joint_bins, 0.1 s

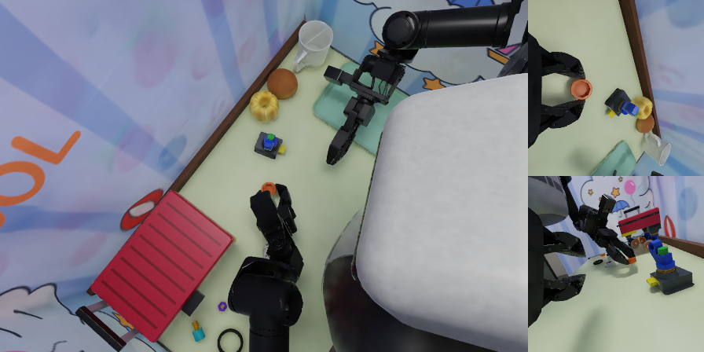R joints 13 -65 17 -97 -109 70 24, 172 -179 112, -9 93 -36, -25 -37 -89, 34. L joints 6 35 -46 -130 47 43 32, 266 -33 44, 50 -50 -70, -56 -81 18, 41. Camera 200 85 871, 12 -17 -98, -82 -58 0

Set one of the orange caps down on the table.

117 128 131 128 144 136 135 95 124 114 132 132 132 151 143 76
